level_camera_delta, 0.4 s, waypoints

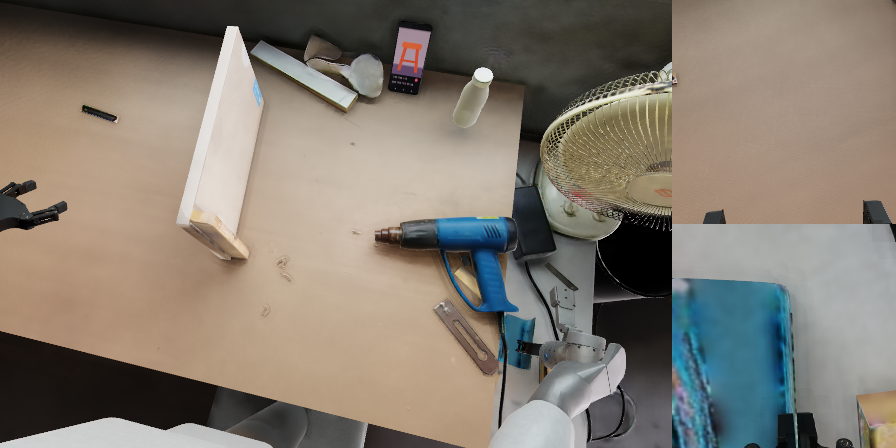R 405 1030 26, 2 100 8, 97 0 -25, 2. L -558 693 286, 42 59 69, 85 1 -53, 72. Camera 1057, -4 95 31, 100 4 0

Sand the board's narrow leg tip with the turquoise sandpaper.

R505463500507500498498
